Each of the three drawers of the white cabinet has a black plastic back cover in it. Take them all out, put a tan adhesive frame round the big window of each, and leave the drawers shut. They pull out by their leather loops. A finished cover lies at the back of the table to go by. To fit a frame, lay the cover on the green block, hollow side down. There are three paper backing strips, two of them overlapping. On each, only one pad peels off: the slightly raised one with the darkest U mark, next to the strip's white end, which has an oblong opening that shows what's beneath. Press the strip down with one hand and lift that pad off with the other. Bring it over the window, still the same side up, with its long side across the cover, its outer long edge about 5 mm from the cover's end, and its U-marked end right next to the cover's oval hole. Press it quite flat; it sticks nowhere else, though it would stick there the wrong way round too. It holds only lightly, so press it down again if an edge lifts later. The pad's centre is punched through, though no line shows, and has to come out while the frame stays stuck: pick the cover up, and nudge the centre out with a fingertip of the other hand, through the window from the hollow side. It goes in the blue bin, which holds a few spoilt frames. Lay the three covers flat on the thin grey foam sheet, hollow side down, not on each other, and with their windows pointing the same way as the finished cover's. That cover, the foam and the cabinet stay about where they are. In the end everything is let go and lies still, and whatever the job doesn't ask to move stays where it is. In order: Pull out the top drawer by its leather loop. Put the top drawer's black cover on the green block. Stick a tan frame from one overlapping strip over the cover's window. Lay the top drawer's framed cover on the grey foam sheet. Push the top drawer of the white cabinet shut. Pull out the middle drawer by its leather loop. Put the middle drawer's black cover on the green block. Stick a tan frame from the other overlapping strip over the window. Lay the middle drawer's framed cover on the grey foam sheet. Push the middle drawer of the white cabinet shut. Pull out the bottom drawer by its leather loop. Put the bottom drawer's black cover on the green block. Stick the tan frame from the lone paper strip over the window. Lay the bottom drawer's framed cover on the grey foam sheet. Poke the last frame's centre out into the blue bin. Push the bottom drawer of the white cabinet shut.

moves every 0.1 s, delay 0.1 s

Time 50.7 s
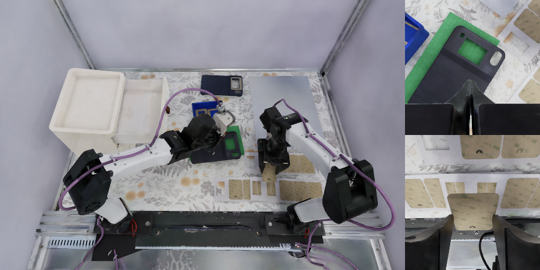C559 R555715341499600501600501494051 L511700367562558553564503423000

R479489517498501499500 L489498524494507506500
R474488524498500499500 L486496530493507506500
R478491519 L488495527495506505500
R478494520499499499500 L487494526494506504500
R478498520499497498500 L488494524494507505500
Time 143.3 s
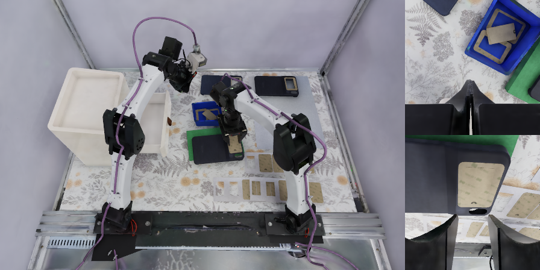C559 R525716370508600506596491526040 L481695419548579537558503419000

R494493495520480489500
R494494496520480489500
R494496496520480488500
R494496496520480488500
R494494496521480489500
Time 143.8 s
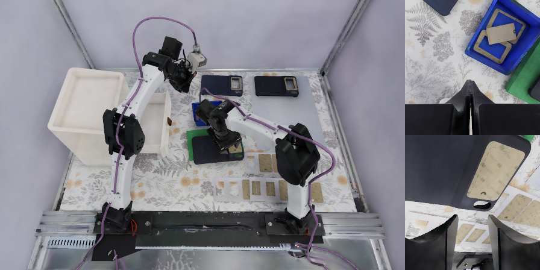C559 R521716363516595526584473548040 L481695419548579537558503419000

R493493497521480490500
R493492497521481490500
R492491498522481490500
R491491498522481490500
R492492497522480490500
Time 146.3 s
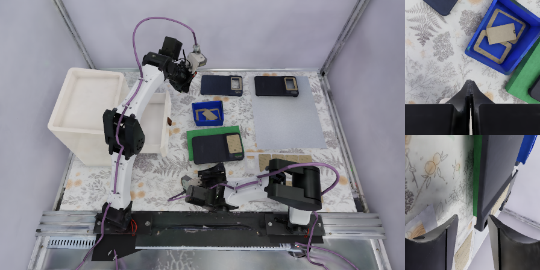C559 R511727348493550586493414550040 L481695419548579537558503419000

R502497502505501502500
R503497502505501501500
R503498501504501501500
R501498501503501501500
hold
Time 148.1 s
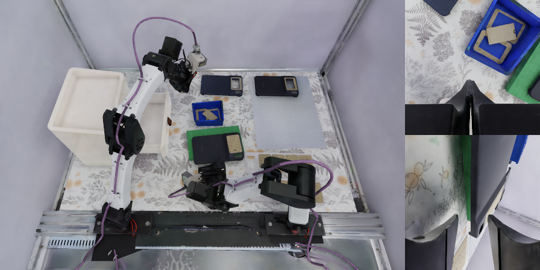C559 R511727353495544589493411544040 L481695419548579537558503419000

R493502511498500503500
R492502511498499503500
R491502510497499503500
R491502512497499503500
R491502511497499503500
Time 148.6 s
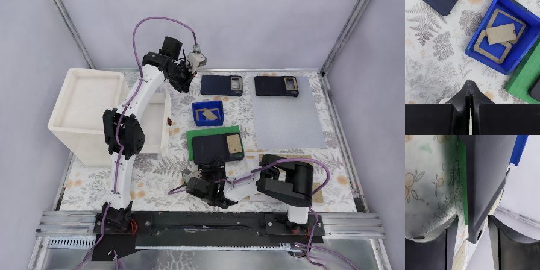C559 R512728356496544590493410544040 L481695419548579537558503419000

R490501509498499504500
R489499507498499504500
R488498505498499505500
R489498505498499505500
R489498505498499505500
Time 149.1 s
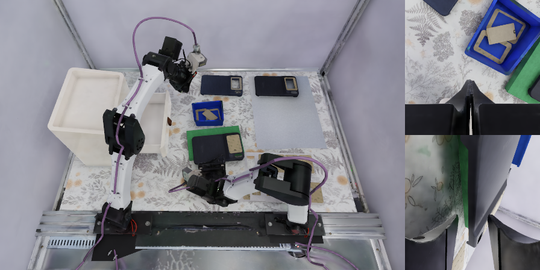C559 R512729357497544590492411544040 L481695419548579537558503419000

R490498505498499504500
R491498504498499504461
R494499503498499503461
R497500501499499501475
R498503499498499500484
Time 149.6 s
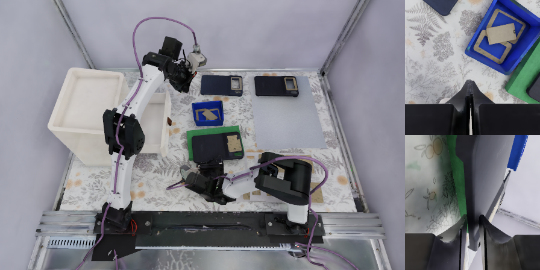C559 R510727359495545589495410544017 L481695419548579537558503419000

R498503499498499501484
R498503499498499501484
R499502499
R499502499
R499502499
R499502499
R499502499
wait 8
R499491499
R499481499
R499467499
R500454499
R501456500503501500490
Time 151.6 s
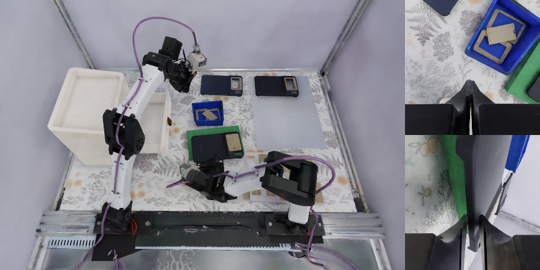C559 R509724359493549587495413549016 L481695419548579537558503419000

R505452501504503504486
R511451501505505507488
R513459501505506506489
R514455503506508512490
R514455504505510517491
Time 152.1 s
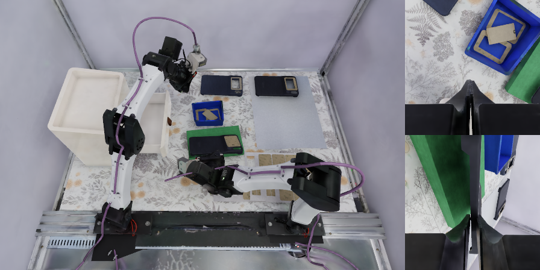C559 R507711358485552584503415553010 L481695419548579537558503419000

R516454504504511521492
R516449506505512525492
R515448507505512527492
R514451508504512527492
R514456509504512527492
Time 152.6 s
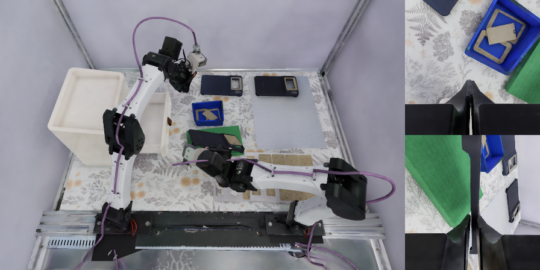C559 R509698357472550582532424557010 L481695419548579537558503419000

R514460510503512527492
R514463512503513528492
R514466513503513528492
R514470515503513529492
R513473516503512530492
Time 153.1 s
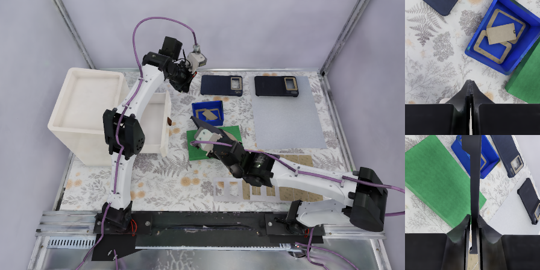C559 R511688359463545581556440558010 L481695419548579537558503419000

R513478519501512530492
R513480521500511530492
R511481525498511530492
R510482526497510530492
R508483528496508530492
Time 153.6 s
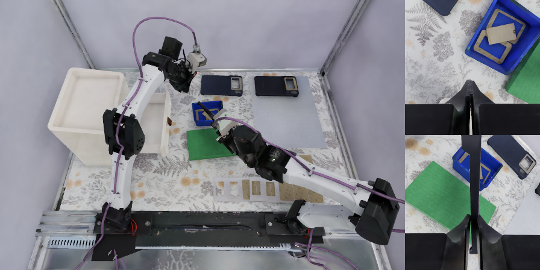C559 R514684365456538581576468557010 L481695419548579537558503419000

R507483530495507530492
R506484532494505529492
R504485534493504529492
R501487537491503528492
R499486538491502528492
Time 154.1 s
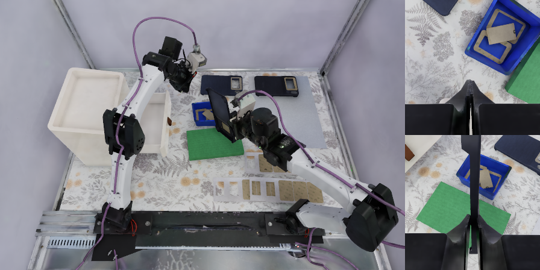C559 R518683375447536577583503555010 L481695419548579537558503419000

R498481540492501529492
R497476542494501529492
R497477543495501529492
R496479544495501528492
R496483544495502528492
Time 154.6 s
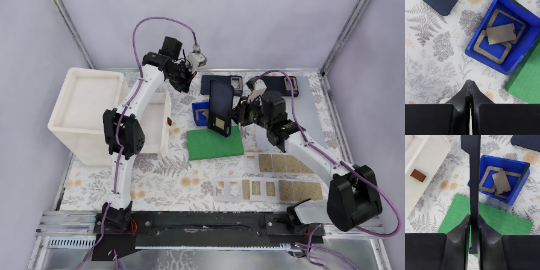C559 R519686387436535568576541551010 L481695419548579537558503419000

R497485545495502528492
R497488545496502527492
R498490547496503527492
R498491547496503527492
R499491548496503527492
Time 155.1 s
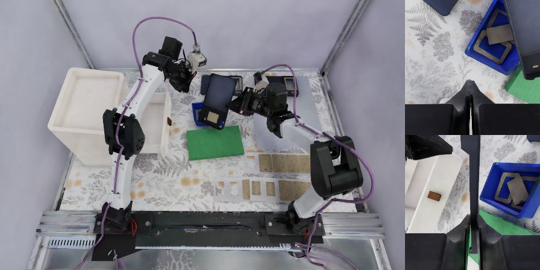C559 R518692401424525560555575538010 L481695419548579537558503419000

R499492548496503527492 L505503496499502500500
R500493548496504527492 L509505492499504501500
R500498539500505521492 L515508487498507501500
R500501529503506515492 L517511483497509502500
R501501521506506509492 L519513481496510502500
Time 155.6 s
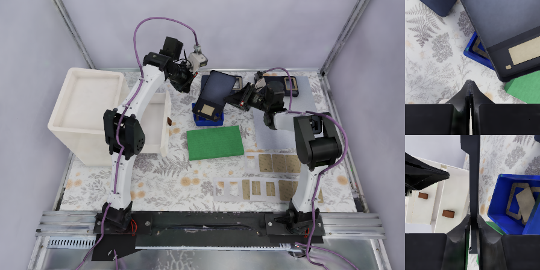C559 R517700412418515555532591524010 L482695418549579536557503418000

R502497519508507506492 L516514481495509502500
R503493518509508504492 L512516482494507502500
R504491518509509502492 L509517483494506502500
R505489517509509501492 L507518484494506502500
R505489517508509500492 L507518484493506502500
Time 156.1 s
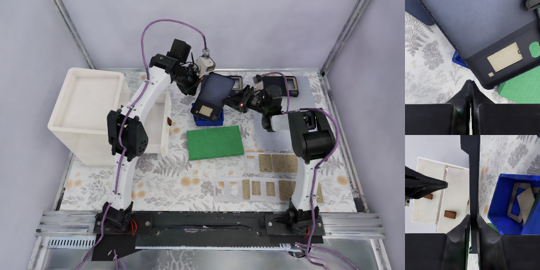C559 R516702412416509554526594524010 L488696414550580533550504414000

R505491517508509500492 L507516485494506502500
R505492517507509500492 L508515485494506502500
R505492517507509500492 L509516485494506502500
R505495515505509500492 L507515487494505501500
R505497513503508499492 L504515490494504501500
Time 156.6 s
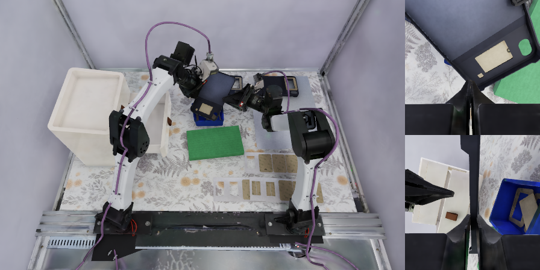C559 R516700414417506556525593528010 L491697411551581529546503411000

R504499510501506499492 L502515492495503501500
R503501506500504499492 L501515493495503501500
R501501503 L501514493495502501500
R500502500 L501514493495502501500
R500502499 L500514494495502501500
